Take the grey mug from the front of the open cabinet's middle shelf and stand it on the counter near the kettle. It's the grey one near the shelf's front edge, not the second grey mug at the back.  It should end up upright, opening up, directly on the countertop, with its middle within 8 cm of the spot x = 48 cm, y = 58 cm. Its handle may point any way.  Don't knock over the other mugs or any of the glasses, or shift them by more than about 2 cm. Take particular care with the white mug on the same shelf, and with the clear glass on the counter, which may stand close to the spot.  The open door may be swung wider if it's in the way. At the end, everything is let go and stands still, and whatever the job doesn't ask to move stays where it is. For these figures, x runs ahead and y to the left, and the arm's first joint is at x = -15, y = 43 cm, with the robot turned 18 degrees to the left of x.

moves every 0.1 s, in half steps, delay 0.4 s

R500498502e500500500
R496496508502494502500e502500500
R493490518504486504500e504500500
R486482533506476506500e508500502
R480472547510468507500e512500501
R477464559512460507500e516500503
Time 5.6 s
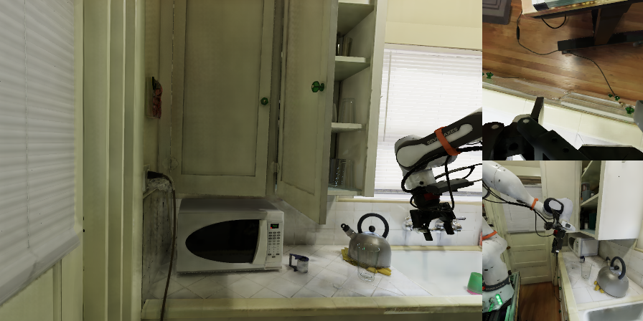C503 R667572452524593473405517475088e673475357

R474456569516450507500e520500503
R468448578518442507500e524502503
R462440584518436509500e526502505
R454430588520430509500e528502507
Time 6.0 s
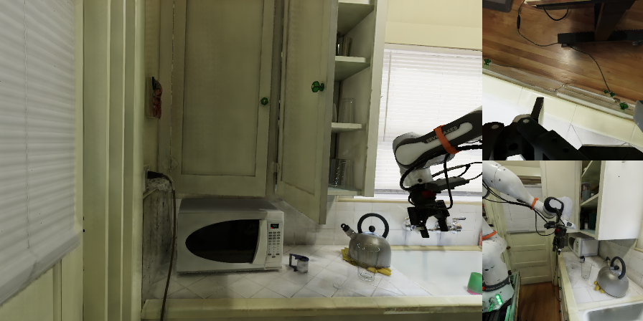C503 R665570455524595478407515465088e673475357

R449422593522424507500e530502506
R443414593524418505500e532502508
R435406593524414503500e535504510
R429398592526410501500e537504512
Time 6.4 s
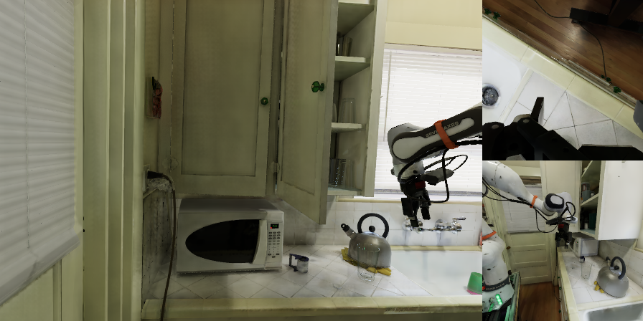C503 R659563467524597492420515442088e676475358

R423390592528406497500e537504516
R419382590530404494500e537504518
R414378584532404490500e535506522
R412374581533404488500e535506526
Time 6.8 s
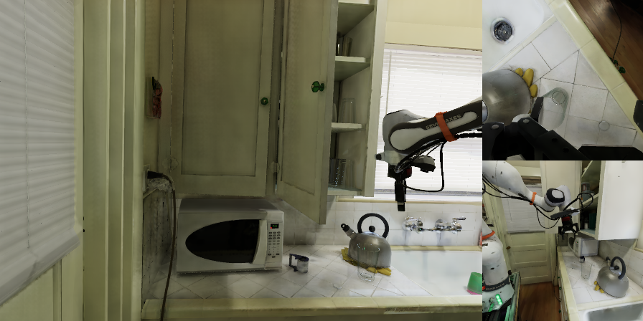C503 R650551481520597513449522417088e679475360

R408370575535404484500e534506530
R406368571537404480500e532508534
R405366565539404476500e530508537
R405366557541408474500e526508539
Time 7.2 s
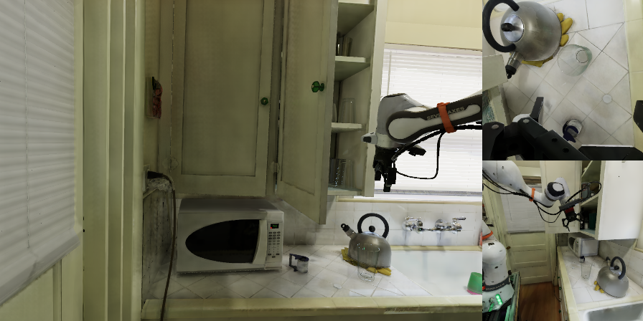C503 R636535494511593535494536407088e683476364

R406366551543410472500e524508541
R406368545545414470500e520510543
R408370539546418468500e518510545
R410374533546422468500e514510547
